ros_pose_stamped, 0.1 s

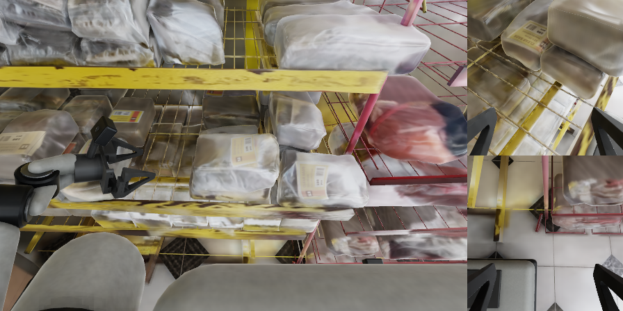R 236 -281 -216, 62 0 -79, 1 -100 0, 89. L 415 269 104, 48 -76 -44, -84 -54 1, 86. Base. Camera 64 61 505, 69 0 -73, 0 -100 0
right_pose: {position: {x: 0.2364, y: -0.2813, z: -0.2160}, orientation: {x: 0.945, y: 0.003, z: 0.326, w: 0.001}}
right_gripper: {position: 0.0891}
left_pose: {position: {x: 0.4148, y: 0.2694, z: 0.1041}, orientation: {x: 0.746, y: -0.405, z: 0.461, w: 0.256}}
left_gripper: {position: 0.0857}
base: {forward: 0.0000, left: 0.0000, turn_left: 0.000}

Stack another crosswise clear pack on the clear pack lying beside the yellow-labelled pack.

right_pose: {position: {x: 0.2363, y: -0.2812, z: -0.2161}, orientation: {x: 0.945, y: 0.004, z: 0.326, w: 0.001}}
left_pose: {position: {x: 0.4313, y: 0.2554, z: 0.0962}, orientation: {x: 0.730, y: -0.439, z: 0.441, w: 0.281}}
left_gripper: {position: 0.0874}
base: {forward: -0.0001, left: 0.0000, turn_left: 0.001}
